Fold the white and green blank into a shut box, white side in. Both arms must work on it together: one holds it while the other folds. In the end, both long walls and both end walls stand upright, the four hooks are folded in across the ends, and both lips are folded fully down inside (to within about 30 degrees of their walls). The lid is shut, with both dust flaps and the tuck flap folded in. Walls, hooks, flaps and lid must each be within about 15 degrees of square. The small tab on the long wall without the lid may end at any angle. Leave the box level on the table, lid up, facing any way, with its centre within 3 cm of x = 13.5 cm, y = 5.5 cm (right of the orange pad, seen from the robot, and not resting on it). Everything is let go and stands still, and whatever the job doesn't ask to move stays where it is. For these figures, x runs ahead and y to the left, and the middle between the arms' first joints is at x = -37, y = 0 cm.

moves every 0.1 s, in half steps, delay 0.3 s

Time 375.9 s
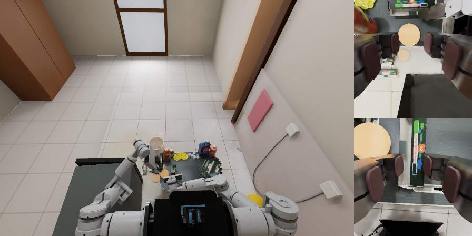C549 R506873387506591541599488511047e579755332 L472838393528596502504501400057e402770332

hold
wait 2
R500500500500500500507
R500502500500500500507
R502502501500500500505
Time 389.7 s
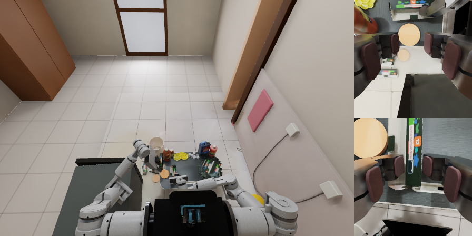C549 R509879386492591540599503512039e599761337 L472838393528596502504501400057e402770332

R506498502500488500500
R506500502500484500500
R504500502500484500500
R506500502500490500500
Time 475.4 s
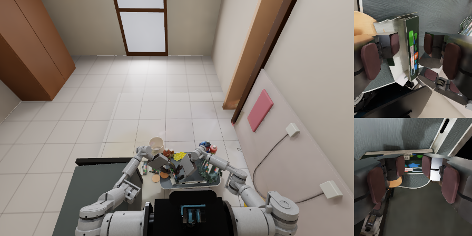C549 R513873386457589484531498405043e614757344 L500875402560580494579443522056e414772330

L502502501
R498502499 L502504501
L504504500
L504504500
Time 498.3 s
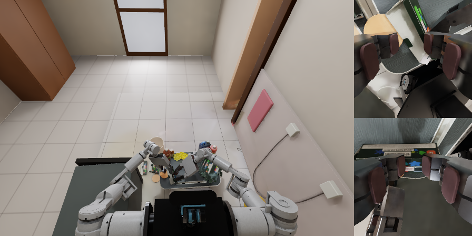C549 R509874385442579482526498403042e618762340 L490866393530594487588467466056e411764339

L493506482513530505500
L494508482512532503500
L493514480513532501494
L493516480513532501494e494532467
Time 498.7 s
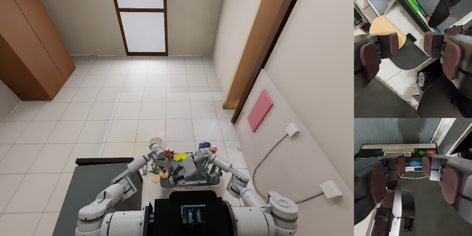C549 R509874385442579482526498403042e618762340 L489865390521597492580478443056e412765338

L492518477511530500500e501536461
L498518475511530500500
L494518478513532501496
L494516478513532501494
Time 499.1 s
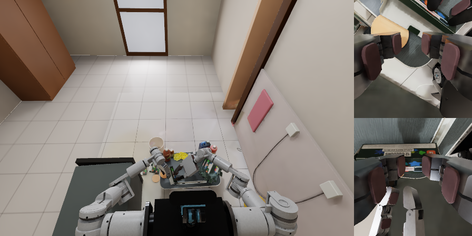C549 R509874385442579482526498403042e618762340 L488868386518598496563485424050e408769334

L495510487506516501500e511528468
L497510488506518501500e518532462
L504514480509526499500
L497510488506516501500
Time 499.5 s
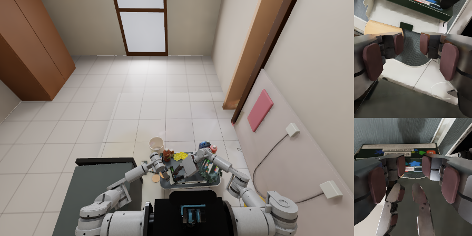C549 R509874385442579482526498403042e618762340 L486871382517599501547493412043e406773329

L495512491504510502500e511518474
L497514492504512502500e516524468
L501514487503512499500
L499512491504510500500
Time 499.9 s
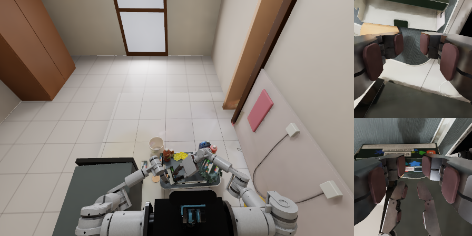C549 R509874385442579482526498403042e618762340 L485873381517599504535498406042e406778323

L498508495504506502495e511514479
L500508496e521516476
L502510496
L501510498
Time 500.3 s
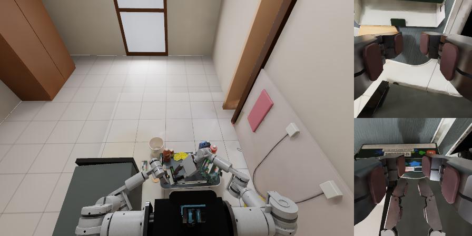C549 R509874385442579482526498403042e618762340 L485876379516599505528501404032e408781319

L498510499
L498508499e515510485
L500506500e519510482
L503506499
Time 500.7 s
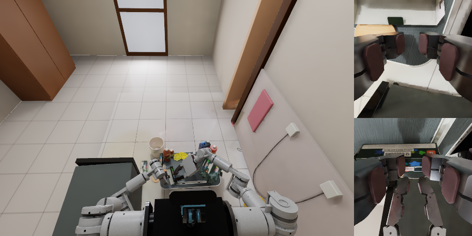C549 R509874385442579482526498403042e618762340 L486877378517598505528500404037e410782316

L500506500
L498506499
L499506497
L498506499e512506488
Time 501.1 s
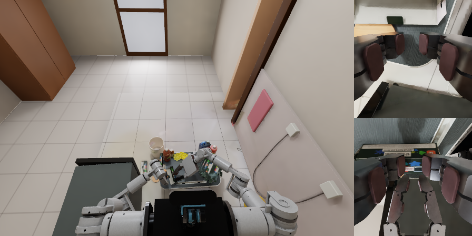C549 R509874385442579482526498403042e618762340 L486879378517598505528500404036e412784314

L498506499e514506488
L503504499
L500504500
L498506499
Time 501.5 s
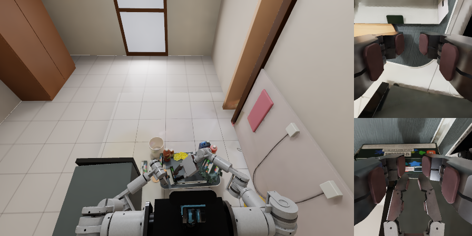C549 R509874385442579482526498403042e618762340 L486880378517598505528501404037e413784313

L498506499
L498504499
L500504500
hold
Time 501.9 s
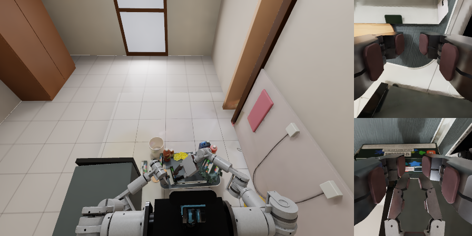C549 R509874385442579482526498403042e618762340 L486881378517598505528500404036e413785312

Le508504492
Le507504494
hold
hold
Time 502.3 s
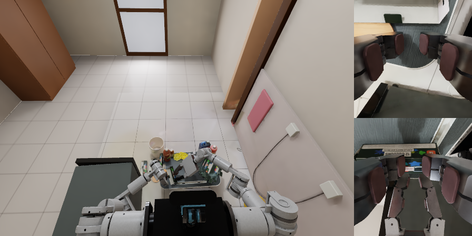C549 R509874385442579482526498403042e618762340 L486881378517598506528501404037e414785312

hold
hold
hold
hold
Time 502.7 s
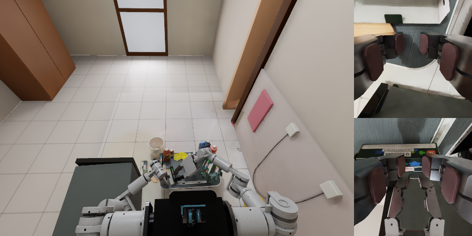C549 R509874385442579482526498403042e618762340 L486881378517598505528501404038e414785312

hold
hold
hold
hold
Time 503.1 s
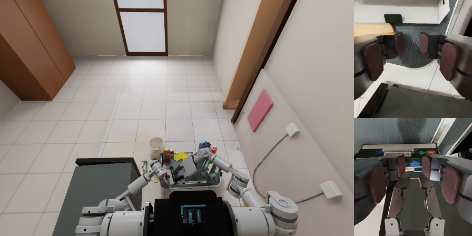C549 R509874385442579482526498403042e618762340 L486881378517598505528501404039e414785312

hold
hold
hold
hold
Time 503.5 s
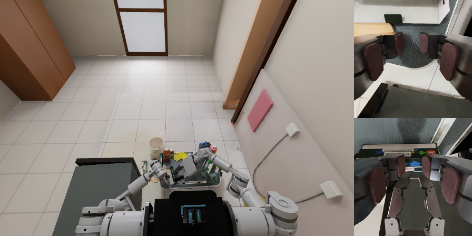C549 R509874385442579482526498403042e618762340 L486881378517598505528501404039e414785311

hold
hold
hold
hold
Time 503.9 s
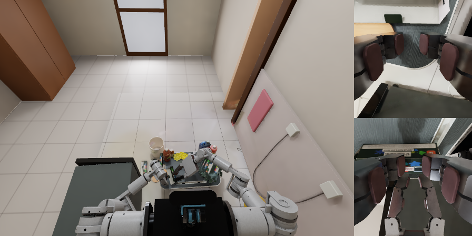C549 R509874385442579482526498403042e618762340 L486881378517598505528501404039e414785311

hold
hold
hold
hold
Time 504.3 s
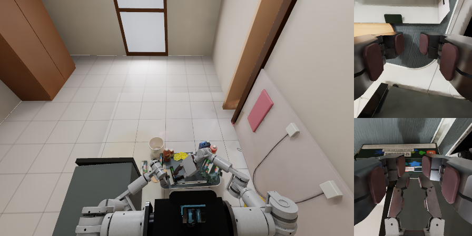C549 R509874385442579482526498403042e618762340 L486881378517598505528501404040e414785311

hold
hold
hold
hold
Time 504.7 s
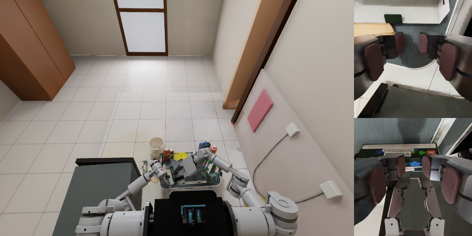C549 R509874385442579482526498403042e618762340 L486881378517598505528501404039e414785311

hold
hold
hold
hold
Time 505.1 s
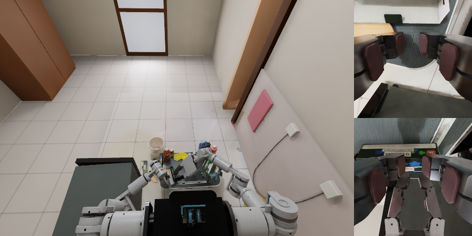C549 R509874385442579482526498403042e618762340 L486881378517598505528501404040e414785311

hold
hold
hold
hold
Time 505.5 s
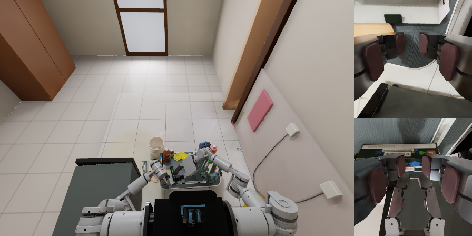C549 R509874385442579482526498403042e618762340 L486881378517598505528501404039e414785311

hold
hold
hold
hold
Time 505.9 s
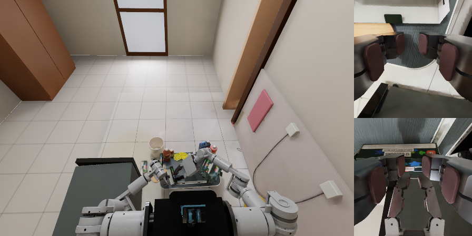C549 R509874385442579482526498403042e618762340 L486881378517598505528501404037e414785311

hold
hold
hold
hold
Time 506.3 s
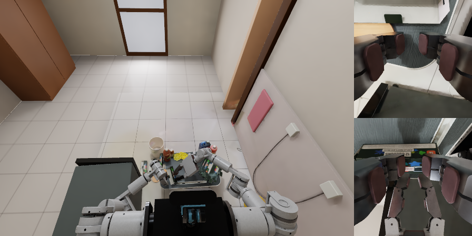C549 R509874385442579482526498403042e618762340 L486881378517598505528501404037e414785311

hold
hold
hold
hold
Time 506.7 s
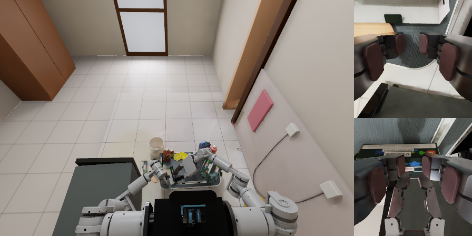C549 R509874385442579482526498403042e618762340 L486881378517598505528501404037e414785311

hold
hold
hold
hold
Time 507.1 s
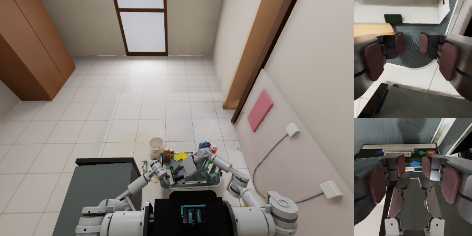C549 R509874385442579482526498403042e618762340 L486881378517598505528501404037e414785311

hold
hold
hold
L502500496497500501500
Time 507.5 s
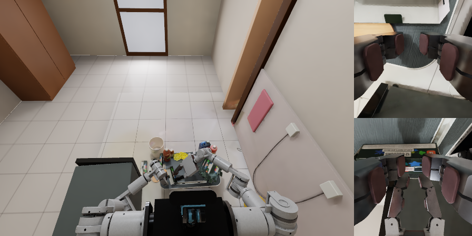C549 R509874385442579482526498403042e618762340 L486881378517598505528501404037e414785311

L502500494496502505500
L504498495495502507500
L505496498
L505498498498500504500
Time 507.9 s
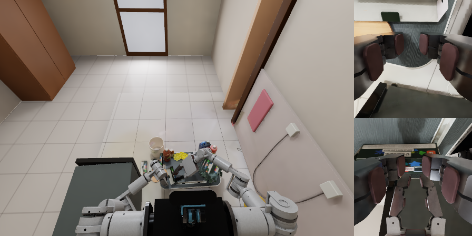C549 R509874385442579482526498403042e618762340 L486882376515599503527499404038e416785312

L503500497498500506500
L505498498
L503498497497500503500
L502500496
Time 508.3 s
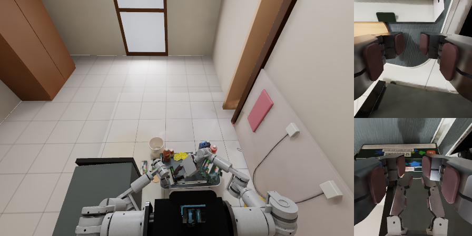C549 R509874385442579482526498403042e618762340 L487882375512599501527498404038e419783315

L504498500498500504500
L503498497498500506500
L505498498497500503500
L503498497497500503500
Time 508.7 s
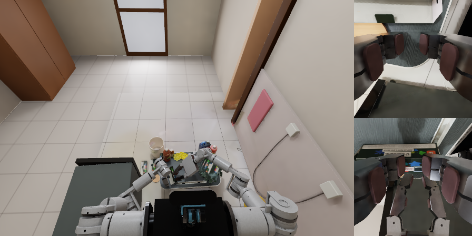C549 R509874385442579482526498403042e618762340 L487882375509600499527496404039e422782317

L503498499498500504500
L505498498498500504500
hold
hold
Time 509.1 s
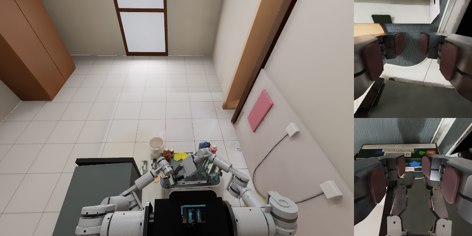C549 R509874385442579482526498403042e618762340 L488882374506600497527495404040e425781319

Le496496509
Le496496509
hold
hold
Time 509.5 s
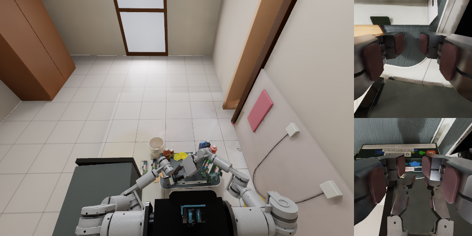C549 R509874385442579482526498403042e618762340 L489881373506600496527495404040e426780320

hold
hold
hold
hold
